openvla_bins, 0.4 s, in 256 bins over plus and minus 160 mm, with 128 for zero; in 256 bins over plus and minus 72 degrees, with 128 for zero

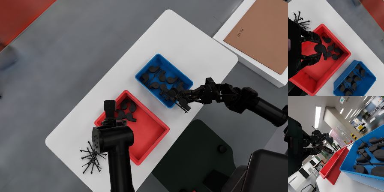R 160 8 889, -99 11 8, 14 83 54, 3. L -135 136 961, 1 -4 100, 100 -5 -2, 39. Camera 1098, -2 -23 -97

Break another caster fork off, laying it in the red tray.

128 128 128 128 128 128 0 121 146 180 127 128 128 73
